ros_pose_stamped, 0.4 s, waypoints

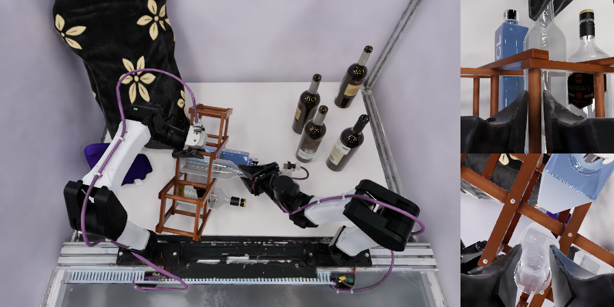R 246 -3 141, 80 55 -24, -30 2 -95, 31. L 262 123 224, -6 -80 -59, -97 20 -17, 12. Camera -160 12 968, 49 3 -87, 1 -100 -3
right_pose: {position: {x: 0.2461, y: -0.0028, z: 0.1411}, orientation: {x: -0.659, y: 0.430, z: -0.231, w: 0.572}}
right_gripper: {position: 0.0307}
left_pose: {position: {x: 0.2625, y: 0.1232, z: 0.2240}, orientation: {x: 0.533, y: -0.715, z: 0.340, w: 0.299}}
left_gripper: {position: 0.0123}

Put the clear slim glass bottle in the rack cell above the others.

right_pose: {position: {x: 0.2488, y: -0.0032, z: 0.1357}, orientation: {x: -0.647, y: 0.435, z: -0.233, w: 0.582}}
right_gripper: {position: 0.0000}
left_pose: {position: {x: 0.2625, y: 0.1231, z: 0.2240}, orientation: {x: 0.536, y: -0.715, z: 0.334, w: 0.298}}
left_gripper: {position: 0.0000}
